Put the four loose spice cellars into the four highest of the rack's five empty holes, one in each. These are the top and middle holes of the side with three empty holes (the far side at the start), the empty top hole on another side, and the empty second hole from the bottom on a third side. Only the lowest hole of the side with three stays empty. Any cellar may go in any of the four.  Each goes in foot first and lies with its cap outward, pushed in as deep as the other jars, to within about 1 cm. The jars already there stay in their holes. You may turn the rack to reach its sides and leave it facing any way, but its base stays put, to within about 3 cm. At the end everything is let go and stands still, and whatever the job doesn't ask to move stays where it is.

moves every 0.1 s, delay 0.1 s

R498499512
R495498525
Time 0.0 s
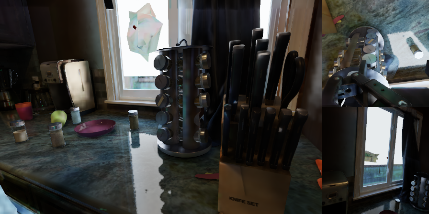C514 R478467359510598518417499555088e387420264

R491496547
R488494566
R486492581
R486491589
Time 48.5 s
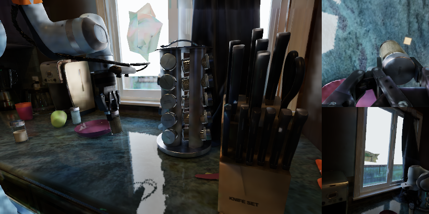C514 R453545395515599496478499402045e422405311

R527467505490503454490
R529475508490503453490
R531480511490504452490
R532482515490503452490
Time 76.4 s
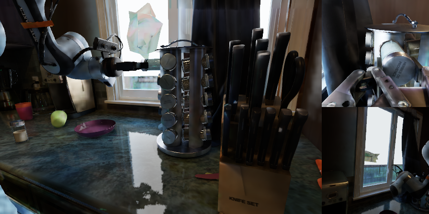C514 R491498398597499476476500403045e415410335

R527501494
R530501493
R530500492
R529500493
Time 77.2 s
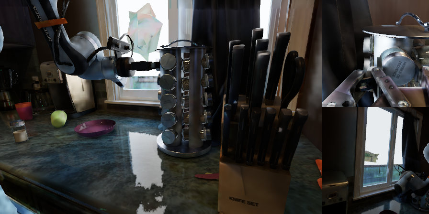C514 R504499395597499475475500403045e418410335

hold
hold
hold
hold
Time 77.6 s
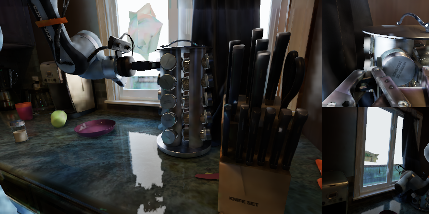C514 R505499395597500476476500403045e418410334

hold
hold
hold
hold
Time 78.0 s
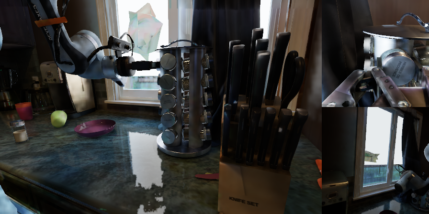C514 R505499395597500476476501403045e418410334

hold
R500500500500500499524
R500500500500500499524
R495499497499500500524
R490498493499500500517
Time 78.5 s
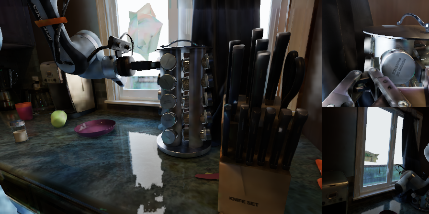C514 R505498395597500476476500403057e418409334

R483498487499501500507
R478497481
R475498473
R474499468
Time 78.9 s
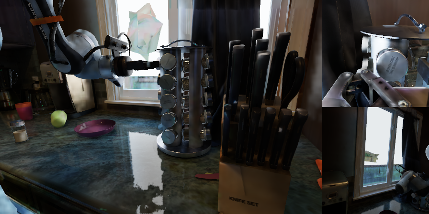C514 R502498394597499477477500403069e417409331

R475499464
R477498460501503500500
R481499456502503500500
R485499454502504500500
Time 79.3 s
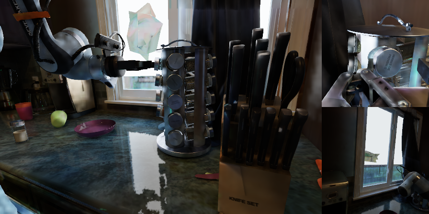C514 R496498387598499478478498402069e416407325

R490499453502504500500
R493498452502504500500
R498498452502504500500
R502498452502504500500
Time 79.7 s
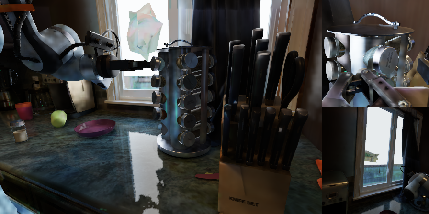C514 R493498377598500478478498402069e416405317

R508498453502504500500
R512498456502504500500
R515498461502503500500
R517498466502502500500
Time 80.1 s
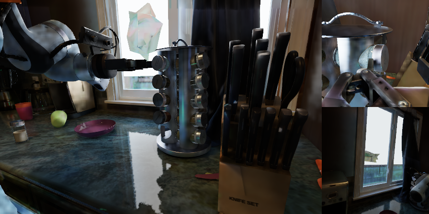C514 R495498365597500476476498403069e416404309

R513498476
R508499486
R504500493
R502501498
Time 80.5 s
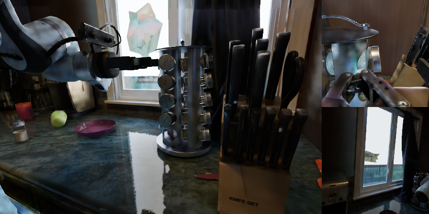C514 R498497359597499475475498403069e417404303

R502502499
R502502499
R502502499
R501502500
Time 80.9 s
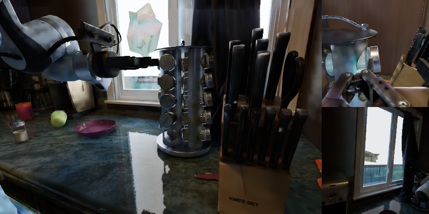C514 R498497358597499474474499403069e417404302

hold
hold
hold
hold
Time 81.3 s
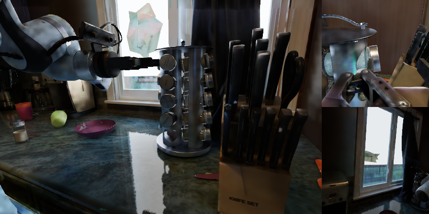C514 R499498358597500474474500403069e417404301

R489500504
R479500506
R461501510500501501500
R446502512501502503500
R430505517502502509500
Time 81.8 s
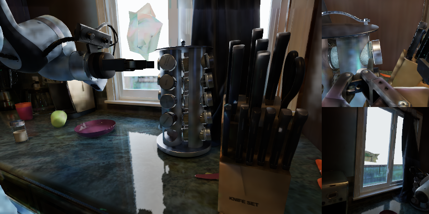C514 R493499360597503476476500403069e417404301

R422509521504502515500
R417512523505502520500
R415514524504502524500
R414517525504502527500
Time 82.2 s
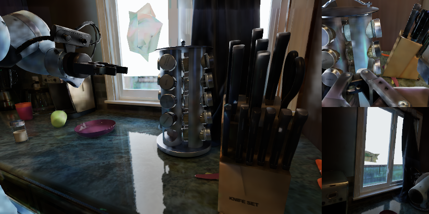C514 R471504367595519476475502403069e415404301

R414518525504501528500
R414519525504501528500
R413520525504501528500
R412521524504501528500
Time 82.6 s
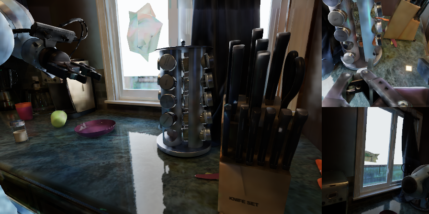C514 R446509375586546479475503403069e415404299

R412521524504501527500
R411522524503501527500
R411524524502501526500
R410526525502500526500
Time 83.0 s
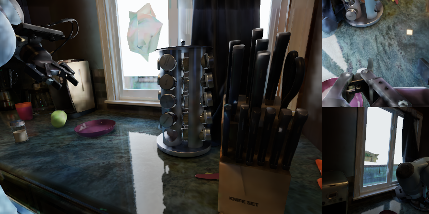C514 R421515383569570485474505404069e416404300

R409527525502500526500
R409527525501500526500
R409527524501500526500
R410528524501500526500
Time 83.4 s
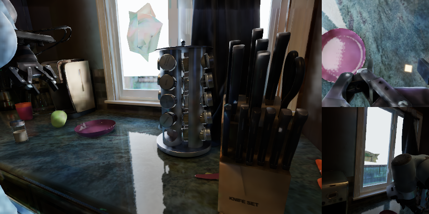C514 R396521392547588492473505404069e414404304

R410529524501500526500
R410530523501500526500
R410531523501500526500
R420537520501500522500
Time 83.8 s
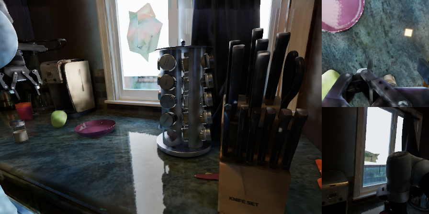C514 R370526400521598498472504404069e411404311

R431544517500500519500
R453547510498500512500
R471548505497499507500
R484537501496499503500
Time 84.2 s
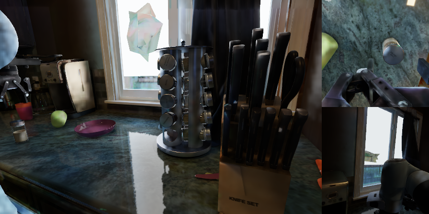C514 R352535406502600503471504404069e406406319

R489525498496499501500
R492516497496499501500
R493511496496500501500
R493510496496500501500
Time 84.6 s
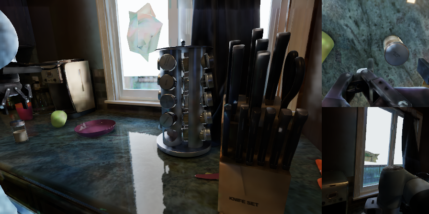C514 R351540407501600503472503404069e403407323

R494510495496499500500
R494510496496499500500
R495508496497499500500
R497505497
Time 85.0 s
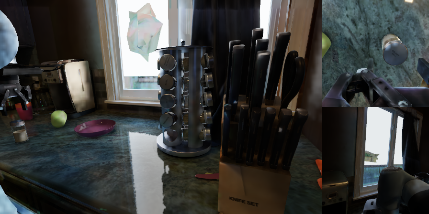C514 R350542407500600501472501404069e402407325

R499501498
hold
R500497499
R501497498
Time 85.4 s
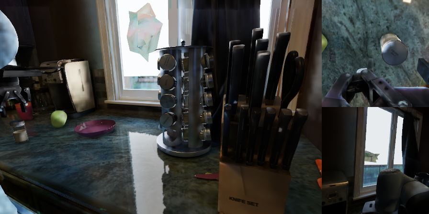C514 R349543406499600500472500404069e401408326

R502498498
R502498498
R502498499
R502498499
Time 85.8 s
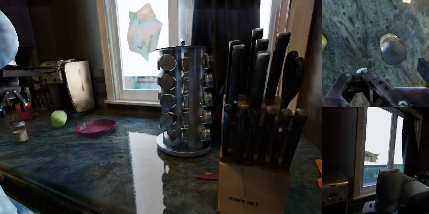C514 R349543406500600500473500404069e401408326

R502498499
R502498499
R503507498
R505516496
R505528496
R504538497
R502540500
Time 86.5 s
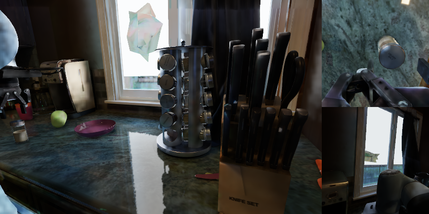C514 R350545405500600499472499404069e401408327

R500539502
R499529504
R499519505
R499511505
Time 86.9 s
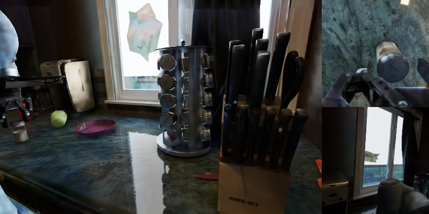C514 R350554404500600498472498404069e398410331

R499507505
R499506505
R500506504
R501506502
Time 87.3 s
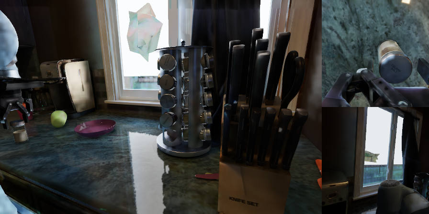C514 R350555405500600499472499404069e397410333

R501505500
R501502500
hold
hold
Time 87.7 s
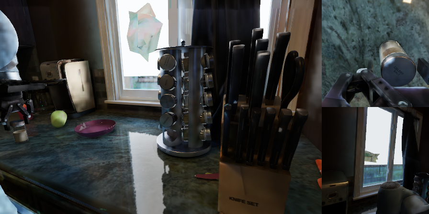C514 R350556405500600500473499404069e397411334

hold
hold
hold
hold
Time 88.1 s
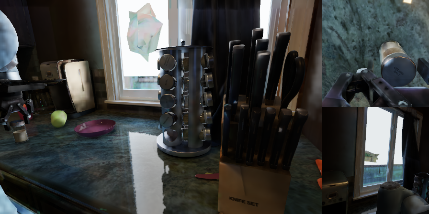C514 R350556405500600500473500404069e397411334

hold
hold
hold
R500498499500500500460
R500498499500500500460
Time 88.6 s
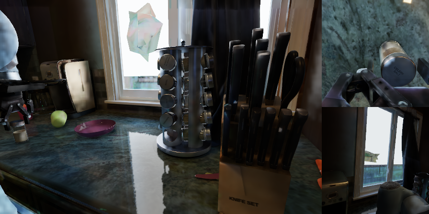C514 R350556405500600500472500404068e397411334

R500499499500500499460
R501499499500500499460
R501500499500500499460
R501500498499500500460
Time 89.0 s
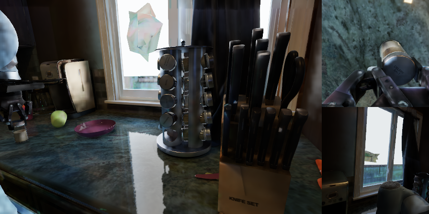C514 R350556405500600500472500404045e397411334

R501500498499500500460
R501500498499500500460
hold
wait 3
R500489499
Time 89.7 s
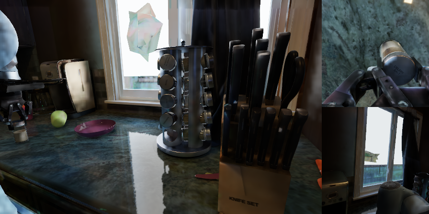C514 R350556405500600500472500404045e397411333

R500478499
R507458501499500498490
R514442502499500495490
R539447504497500487490
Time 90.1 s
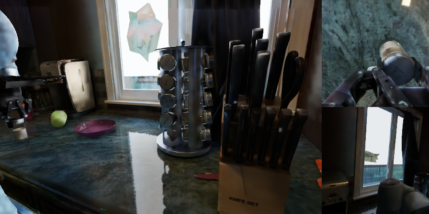C514 R351551404502600498472499404045e399409330

R562458506496499479490
R582477508495500472490
R590492510494500469490
R591500511493501467490
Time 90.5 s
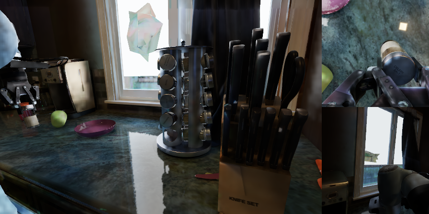C514 R370539402522597492473498404045e404407323

R590503512493501467490
R588504514492500466490
R587505516492500466490
R587506517492500466490
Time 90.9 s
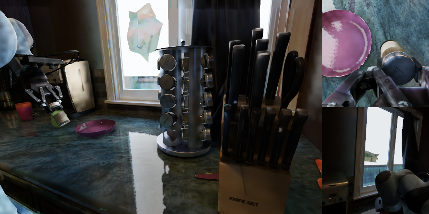C514 R399538401553583483472498404045e404408327

R587507517492500466490
R588507517492500466490
R588507517492499465490
R588507518492499465490
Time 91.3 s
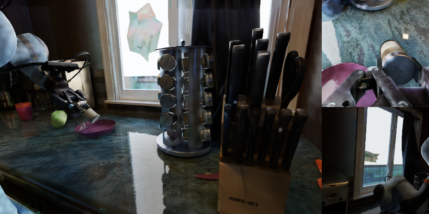C514 R427538400577559476471498404045e402412338

R588507518492499465490
R589507518492499465490
R590507518492499464490
R583508516493498469490
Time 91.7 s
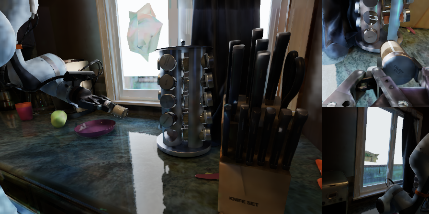C514 R455538400592528471470498404045e400420352

R575508514494498474490e501549552
R558508511497498482490e505537538
R544506510499498489490
R525504510500498494490
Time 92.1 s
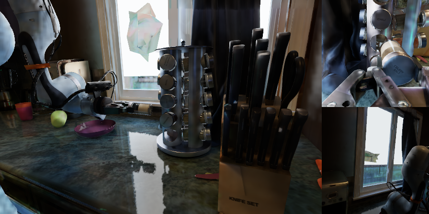C514 R477539400595504470470498405045e400431364

R512502512501497496490
R503502513501497497490
R501503513501497498490
R501503512501497498490
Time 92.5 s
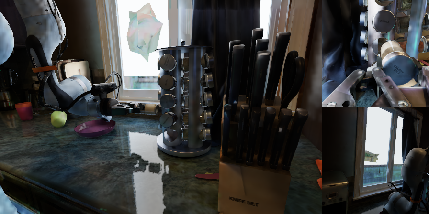C514 R481539399595501469469498405045e402432366

R501503512501497498490
R501503510501497498490
R500503507
R500503504
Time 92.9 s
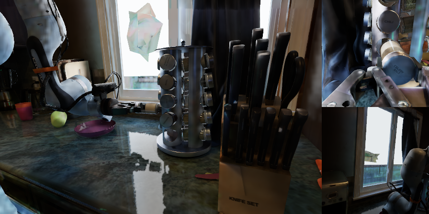C514 R482539402596500471471500404045e402433367

R499502501
R500500500
hold
R501498499
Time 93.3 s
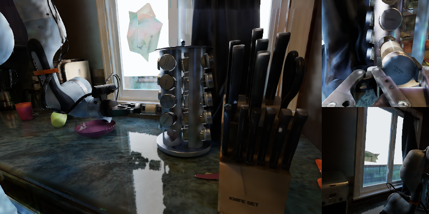C514 R481541403596500472472500404045e401434368

R501498499
hold
hold
hold
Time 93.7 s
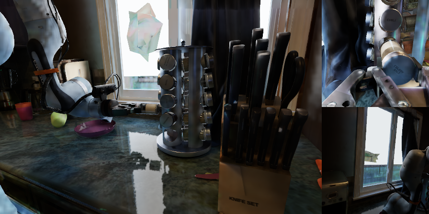C514 R482540402596499472472500404045e401434368

hold
R504500499
R508501498
R512502497
R515503496
R516505494
R517507493
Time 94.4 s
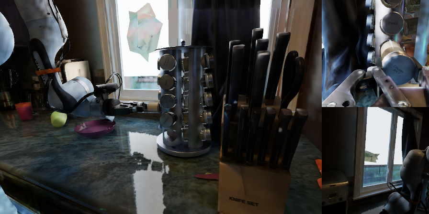C514 R484539402596498472472501404045e401434368

R513508493
R509508494
R505507496
R503507497
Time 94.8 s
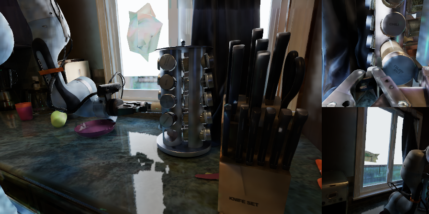C514 R487539402596498472472500404045e402434368

R502506497
R501504497
R500502498
hold
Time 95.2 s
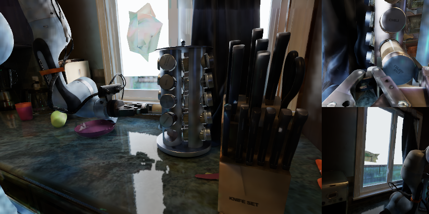C514 R488541401596499472472500404045e403434368

hold
hold
hold
hold
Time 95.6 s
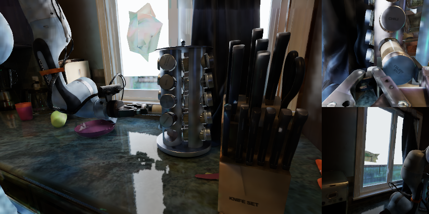C514 R488541401596500472472500404045e403434368

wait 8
R502499499
R504499499
R505499499
R506499498
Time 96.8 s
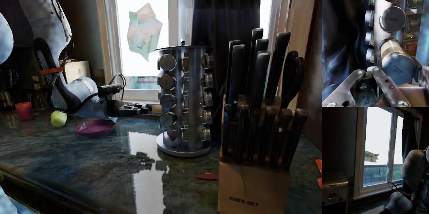C514 R488541401596500472472500404045e404434368

R506500498
R507500498
R507500498
R507500499
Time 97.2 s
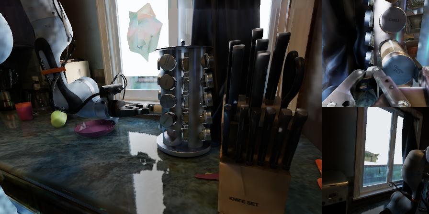C514 R490541400596500472472500404045e404434368

R506500499
R504500500
R504500500
R503500500
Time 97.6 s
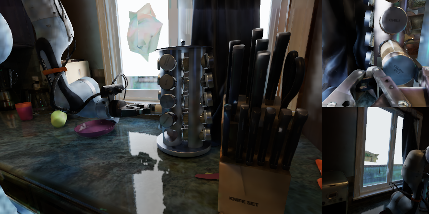C514 R491541400596499472472500404045e405434368

R503500500
R502500500
hold
hold
hold
